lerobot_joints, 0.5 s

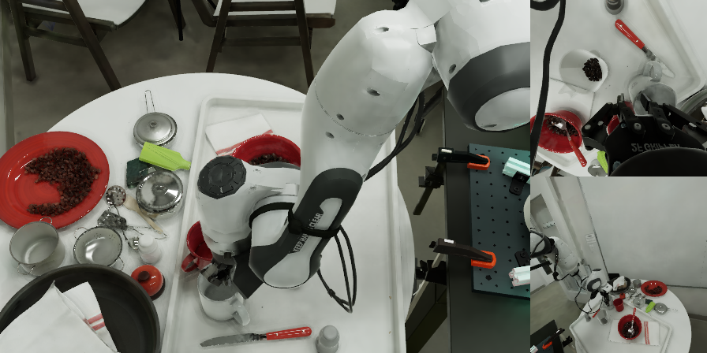R joints 16 50 -3 -112 7 161 46, 562 121 84, -1 -2 -100, 61 79 -2, 38. Camera 441 567 1132, 8 -53 -84, -99 -14 0
{"j1.pos": 16.4, "j2.pos": 50.3, "j3.pos": -3.4, "j4.pos": -112.1, "j5.pos": 6.7, "j6.pos": 161.2, "j7.pos": 45.9, "grip.pos": 45}

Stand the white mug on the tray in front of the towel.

{"j1.pos": 15.5, "j2.pos": 50.3, "j3.pos": -2.5, "j4.pos": -112.5, "j5.pos": 6.6, "j6.pos": 162.6, "j7.pos": 44.9, "grip.pos": 45}
